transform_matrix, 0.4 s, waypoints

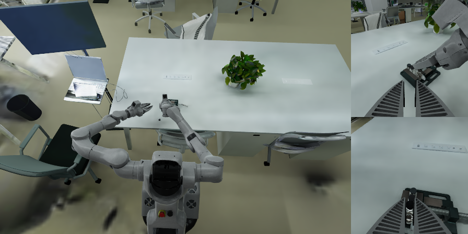R 707 82 93, 69 11 -71, 15 -99 -1, 15. L 623 198 150, 64 -58 -50, -68 -74 0, 23. Camera -189 -41 1448, 48 1 -88, 4 -100 1
right matrix: 0.707 0.152 0.691 0.707 0.102 -0.988 0.113 0.082 0.700 -0.010 -0.714 0.093; gripper: 0.015
left matrix: 0.367 -0.677 0.638 0.623 -0.343 -0.736 -0.583 0.198 0.865 -0.005 -0.502 0.150; gripper: 0.023

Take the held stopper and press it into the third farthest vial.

right matrix: 0.702 0.145 0.698 0.710 0.103 -0.989 0.102 0.082 0.705 0.000 -0.709 0.086; gripper: 0.009
left matrix: 0.382 -0.646 0.661 0.623 -0.329 -0.763 -0.556 0.204 0.864 -0.005 -0.504 0.148; gripper: 0.025
